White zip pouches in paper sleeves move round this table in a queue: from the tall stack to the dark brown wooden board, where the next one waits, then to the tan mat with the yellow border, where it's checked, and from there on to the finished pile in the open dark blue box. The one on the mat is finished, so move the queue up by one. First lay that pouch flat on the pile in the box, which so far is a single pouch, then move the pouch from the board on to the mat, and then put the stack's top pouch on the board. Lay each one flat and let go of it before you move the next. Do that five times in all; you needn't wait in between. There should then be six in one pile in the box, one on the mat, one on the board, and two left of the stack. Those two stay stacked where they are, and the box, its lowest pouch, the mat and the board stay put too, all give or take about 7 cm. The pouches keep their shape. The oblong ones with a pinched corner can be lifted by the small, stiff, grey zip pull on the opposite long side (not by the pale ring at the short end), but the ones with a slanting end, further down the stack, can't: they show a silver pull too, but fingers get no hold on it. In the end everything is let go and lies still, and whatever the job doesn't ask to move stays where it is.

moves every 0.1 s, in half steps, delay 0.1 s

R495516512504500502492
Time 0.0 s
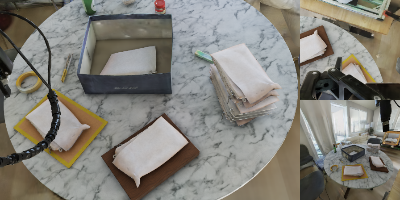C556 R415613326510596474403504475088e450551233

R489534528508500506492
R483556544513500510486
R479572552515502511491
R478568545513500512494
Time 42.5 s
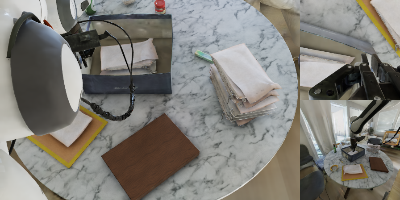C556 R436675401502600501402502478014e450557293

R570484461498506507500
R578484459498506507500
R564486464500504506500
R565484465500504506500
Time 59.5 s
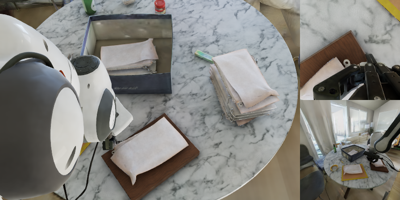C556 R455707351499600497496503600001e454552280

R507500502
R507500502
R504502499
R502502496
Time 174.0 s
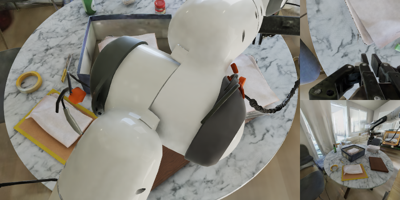C556 R566676415507599510403504523014e498588309

R515512505499502511500
R515512503499504511500
R515512503501504510500
R510512502501502510500
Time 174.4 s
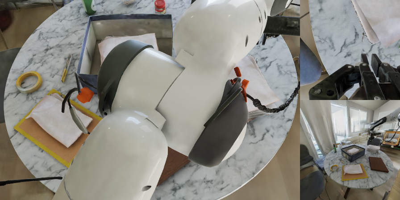C556 R569677416506599510403504524014e499591310

R504510502501502510500
R498508501499500508500
R497506500499500508500
R496506498499500508500
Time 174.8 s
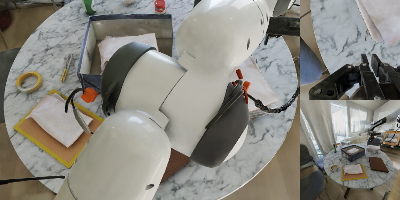C556 R570677416506599510403503525014e500593310

R496506498499500508500
R497506500499500508500
R500506500
hold
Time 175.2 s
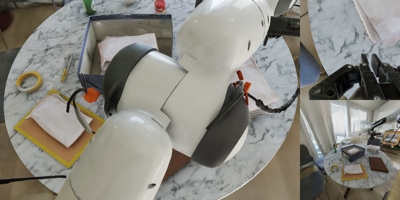C556 R570678416503599510403501525014e500594311

hold
hold
hold
R497496500
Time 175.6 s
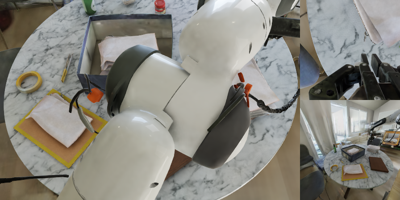C556 R570678416502599510403499525014e501595311

R496498498
R496498498
R496498498
R496498498
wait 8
R499510496
R498522494500502500500
R498544494
R500556497
R503550503
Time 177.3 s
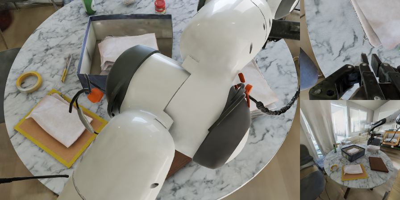C556 R569681415501600509403499525014e501595311

R505548506503504497500
R508546509505504496500
R510542512503504495500
R512538511503504495500
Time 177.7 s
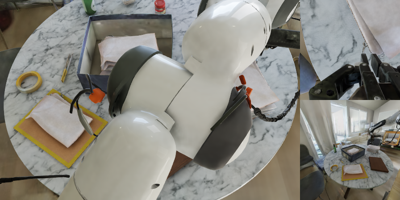C556 R568687414500600509403498525014e502596311

R513534512503504495500
R513528512503504495500
R513526512503504495500
R513528512503504495500
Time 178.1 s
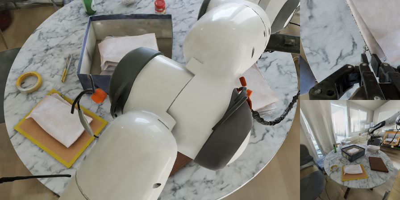C556 R568690414500600509403498525014e502597311

R513526512503504495500
R515526511503504495500
R515528511503504495500
R515522511503504495500
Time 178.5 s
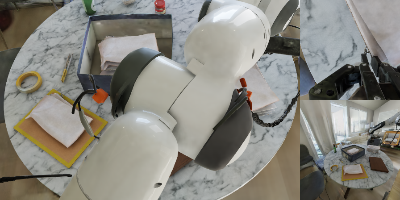C556 R568692414500600509403498525014e502597311

R513520512503504495500
R513516512502504496500
R513514512502504496500
R513514512502504496500
R513514512503504495500
R513512512503504495500
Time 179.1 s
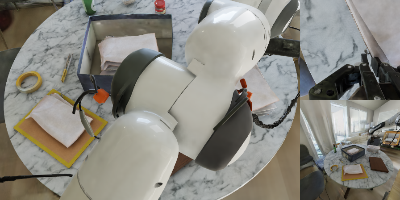C556 R568694414500600509403498525014e502598311

R509510511
R504506507
R501500507
R501498504
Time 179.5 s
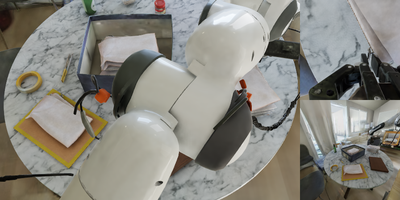C556 R569695415502599510404499527014e502599312

R503498503
R503498500
hold
hold
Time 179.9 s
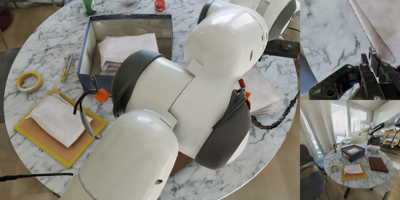C556 R569695416502599511404500527014e502599312

hold
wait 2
R500500497498498501486
R500500497498500501486
R499500498498500501489
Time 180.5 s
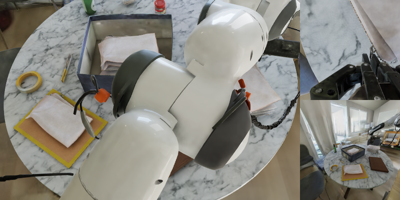C556 R570695416503599511404500527006e502599312

hold
hold
hold
hold
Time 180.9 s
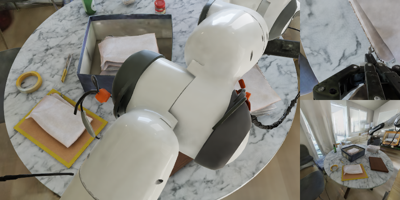C556 R570695416503599510404500527001e502600313

hold
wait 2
R498488501
R498476501
R500452500
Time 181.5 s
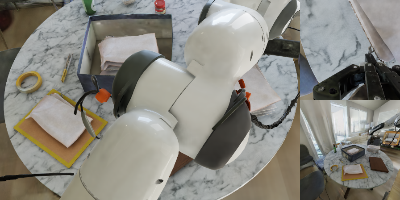C556 R570695415502599510404500527001e502600313

R499432498
R497412497
R493400495
R490424495
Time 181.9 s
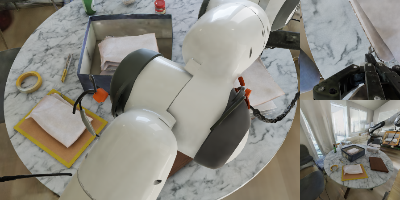C556 R571687416503599510404500527001e502598312

R490452495
R489480496
R490496495
R490498495
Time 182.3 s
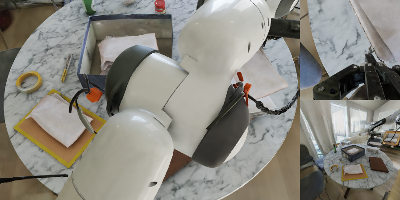C556 R571679416503599510404501527001e501595311

R492498497
R492498497
R492498497
R492498497
R492496497
R495496497
R497496497
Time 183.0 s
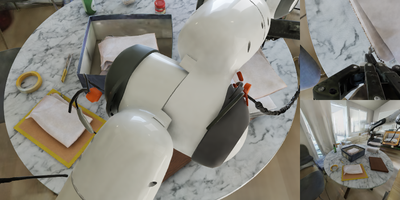C556 R570680416502600510404500527001e501595311

hold
hold
R504500499
R506502500
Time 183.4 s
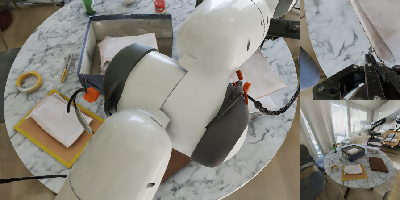C556 R569679415502600509404499527001e500594311

R504502502
R503502503
R503500503
R501500504
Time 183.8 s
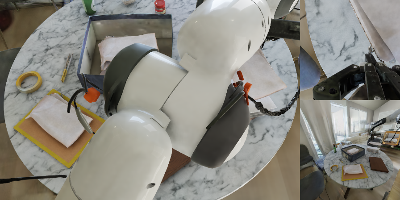C556 R569679415502600510404499527001e500594311

hold
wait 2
R497488497
R492474491500504500498
R475464468500514500498
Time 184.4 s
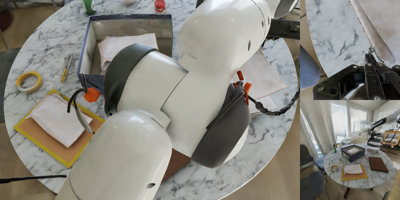C556 R569679415502599510404499527001e500593310

R459458446500524500498
R463468448497522500498
R453480433497526500498
R446490422497532500498
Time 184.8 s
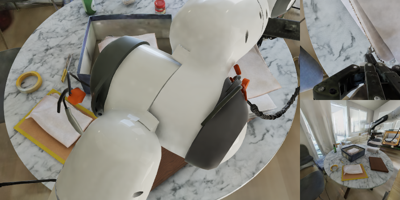C556 R566674412503599511406499534001e497585306

R440498415497536500498
R435502406497540500498
R431502404499540498498
R431502404499540498498
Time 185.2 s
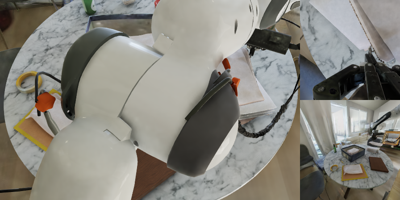C556 R559674402504599510412499548001e492574300

R429504405499540498498
R429502408499540498498
R428502414499540498498
R428502417500538497498
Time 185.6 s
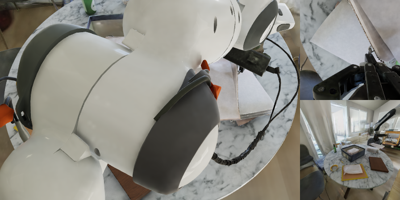C556 R550677389505600508423499564001e484565293

R430500418500538497498
R432500421500538497498
R432498424500538497498
R433498426500540497498
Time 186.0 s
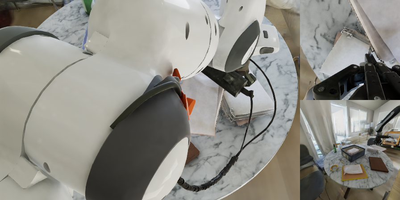C556 R540679376506600506436499577001e477558286

R435496427500538497498
R435496427502538496498
R437496427502538496498
R439496429502536496498
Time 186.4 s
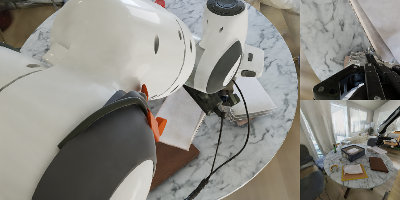C556 R531682364507600504452499588001e469554279

R440498430500536494498
R441500432500536494498
R441502432500536494498
R462494456500524494498
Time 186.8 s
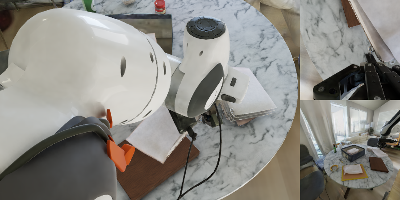C556 R521684352507600503469499595001e463551272

R465502459502524493498
R465510459502524493498
R457522453500528494498
R467516468500520494498
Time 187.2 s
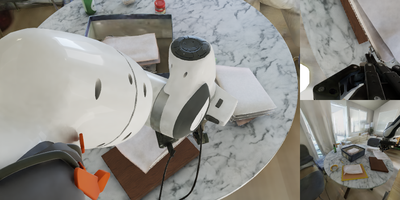C556 R514688343507600502483499598001e459549267

R471526475500518494498
R478534484502516493498
R482536489500514494498
R490540498500510494498
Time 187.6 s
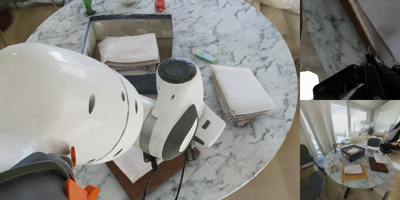C556 R509694336508600501493499600001e457549265

R498540507500506494498
R506538516499504496498
R509530519
R512524524
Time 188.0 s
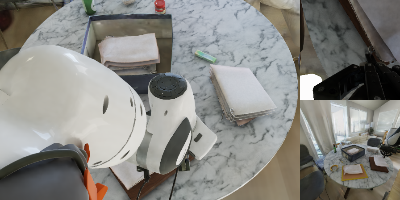C556 R506700333509600501497500600001e460550268

R514520525
R515516527
R515512527
R516512528
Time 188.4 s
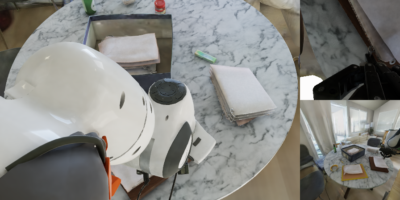C556 R506704332508600500497500600001e462550271

R516512528
R518508530
R518508530
R520506530
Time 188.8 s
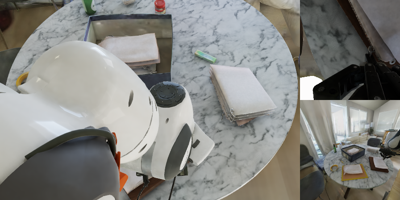C556 R505706332508600500497500600001e464551273

R520502530
R520500530
R522498531
R523498530
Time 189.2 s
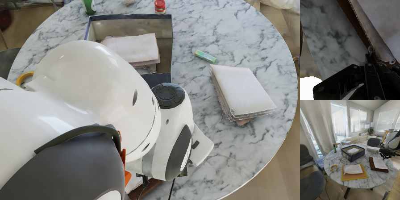C556 R505707332508600500497500600001e465551274

R523496530
R519498526
R512500516
R504502507
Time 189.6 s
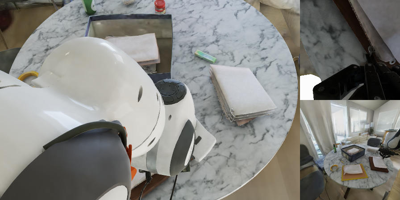C556 R508707335510600501497499600001e466552275

hold
R497500497
R498496494
R498496494
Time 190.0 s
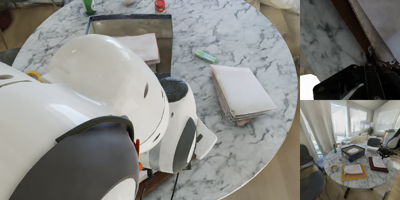C556 R508707336510600501497499600001e467552276

R497496497
R499496498
R499494498
R500494497
R500494497
R500496497
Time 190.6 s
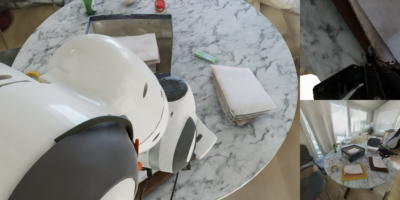C556 R508707336510600500497500600001e467552276

hold
hold
hold
hold
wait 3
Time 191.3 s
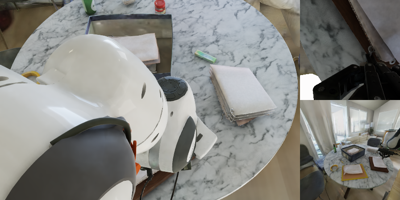C556 R508707336510600500497500600001e467552275

hold
hold
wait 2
R500500503502500499514
R500500503502500499513
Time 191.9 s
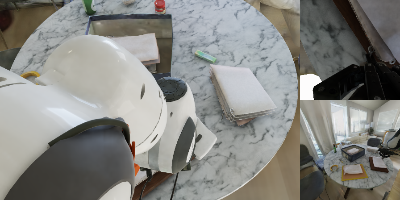C556 R508707336510600500497500600002e467552275

R500500503502500499510
hold
hold
hold
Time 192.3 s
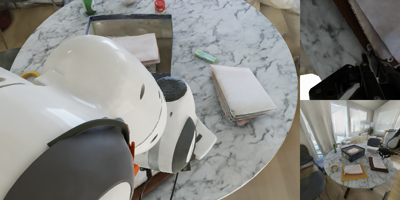C556 R508707336510599500497500600013e466552275

hold
hold
hold
hold
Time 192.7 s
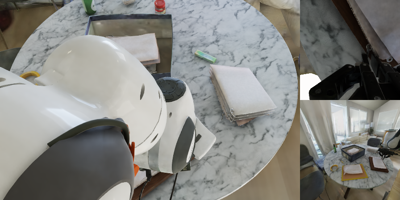C556 R508707336510599501497500600013e466552275

hold
R503494500
R506486500
R506466500
R506450498
R482434507497488503500
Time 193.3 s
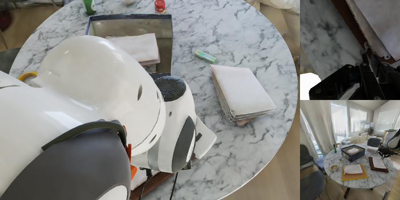C556 R509705337511599502497499600013e465551274

R456426519495476504500
R428434536495466504500
R413446543495460504500
R421462537495464504500
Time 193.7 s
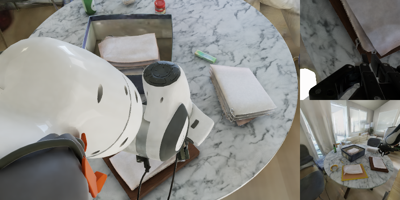C556 R504696341511599503487499599013e458549268

R421472537495462504500
R419478538494460505500
R428484536494466505500
R425484541494464505500
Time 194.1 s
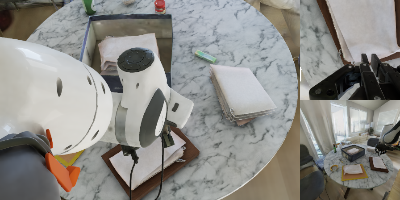C556 R493692347511599504469500595013e454549265

R423482548494460505500
R430484544494464505500
R425482548494462505500
R421484552494460505500
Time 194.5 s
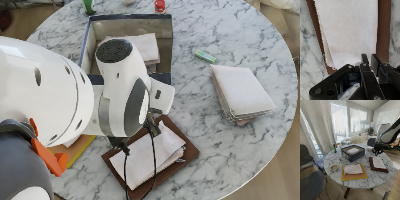C556 R483690352511599505453500588013e452549265

R428486549494464505500
R422488551494464505500
R419490554492460507500
R425494548492464507500
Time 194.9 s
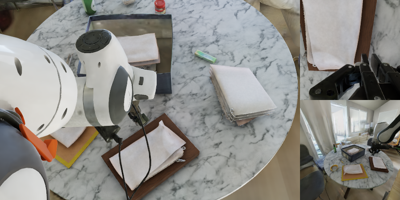C556 R474687359511599507437501578013e451549265

R421494552492462507500
R416494556492460507500
R425496551492464507500
R419496554492464507500
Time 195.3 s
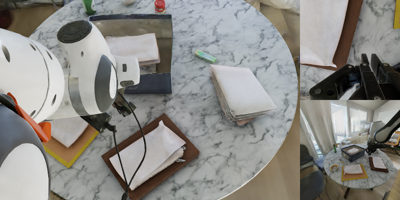C556 R464685365510599509424502565013e450549267

R416496556491460505500
R424496550491464505500
R419496554491462505500
R416496556493460504500
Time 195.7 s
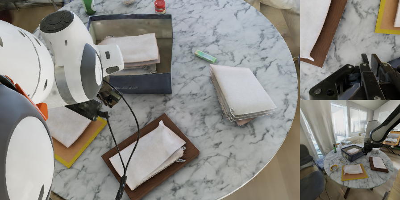C556 R454684372508599510414502551013e450550271

R425498551491464502500
R421498552491462502500
R419498556493458501500
R428498551493462501500
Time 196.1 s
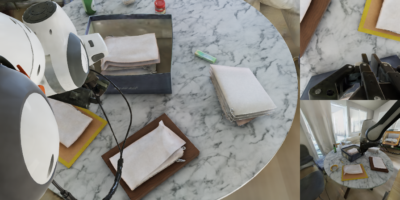C556 R443682378507599511407502535013e450551275

R424498552492460499500
R421498555492458499500
R427500553492462499500
R421500555492460499500
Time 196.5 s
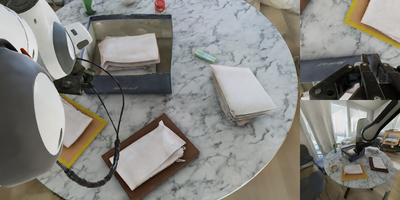C556 R433680385506599513402504518013e450552280

R418502558492458499500
R425504551493462501500
R422508554493460501500
R419514556492458499500
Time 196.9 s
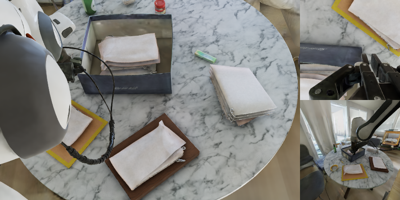C556 R423679392505599514400505500013e450554285

R428516551492462499500
R424530552492464499500
R424544552493462498500
R425552551493464498500
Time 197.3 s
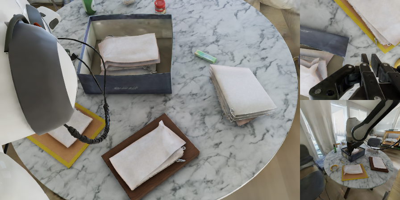C556 R414679398504599515402507482013e449557292

R440562541492472499500
R456564532493480501500
R471560525493486501500
R480552523494488500500
